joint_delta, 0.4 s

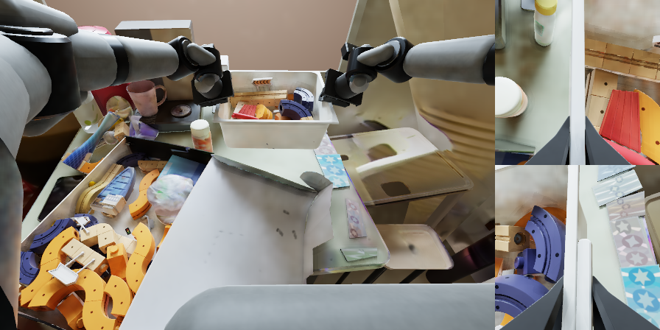R joints -79 32 -82 -63 123 21 14, 665 -160 256, 65 22 -72, -2 -95 -30, 20. L joints -77 25 -79 -59 119 24 15, 673 122 247, 63 -23 -74, -4 -96 27, 9. Torso joints 709. Base. Camera 63 62 608, 70 -1 -71, -1 -100 1

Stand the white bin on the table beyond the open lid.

R500500500500500500500480 L500500500500500500500491 B510483507
